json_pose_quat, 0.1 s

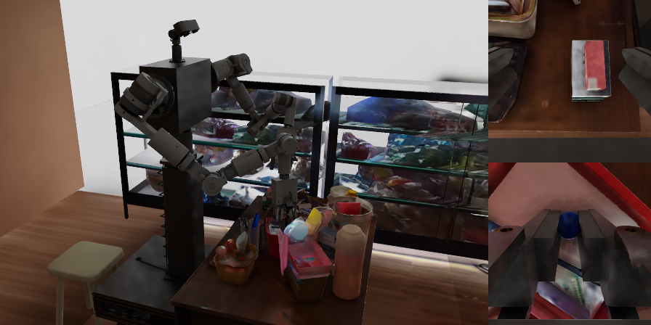R 475 -194 121, 6 -6 -100, -74 -67 0, 13. L 332 245 182, -1 -54 -84, -100 1 0, 72. Camera 849 -1678 947, -32 88 -34, 94 34 0
{"right": {"position": [0.475, -0.194, 0.121], "rotation": [0.018, 0.914, -0.403, 0.039], "gripper": 0.013}, "left": {"position": [0.332, 0.245, 0.182], "rotation": [0.202, 0.676, -0.680, 0.198], "gripper": 0.072}}

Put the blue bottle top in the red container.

{"right": {"position": [0.475, -0.194, 0.120], "rotation": [0.018, 0.914, -0.403, 0.040], "gripper": 0.025}, "left": {"gripper": 0.074}}
